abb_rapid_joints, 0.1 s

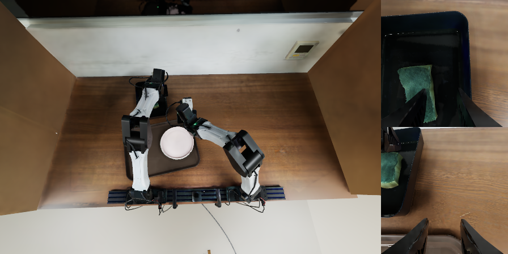R joints 41 116 74 -1 18 27, 440 59 94, 73 22 -65, 18 -98 -13, 36. L joints -9 134 113 -39 -13 -12, 573 206 84, 50 16 -85, 16 -98 -9, 35. Camera 21 32 913, 36 -1 -93, -3 -100 0
T_ROB_R: MoveAbsJ [40.5,116.4,74.0,-0.8,18.3,26.9], vmax, fine, tool0;
T_ROB_R: g_MoveTo 35.8;
T_ROB_L: MoveAbsJ [-8.5,134.3,113.0,-39.1,-13.1,-11.8], vmax, fine, tool0;
T_ROB_L: g_MoveTo 35.2;

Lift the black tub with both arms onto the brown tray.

T_ROB_R: MoveAbsJ [41.5,124.1,87.4,-5.3,19.3,28.6], vmax, fine, tool0;
T_ROB_R: g_MoveTo 36.1;
T_ROB_L: MoveAbsJ [-2.0,130.1,109.8,-39.2,-5.3,-7.5], vmax, fine, tool0;
T_ROB_L: g_MoveTo 35.8;
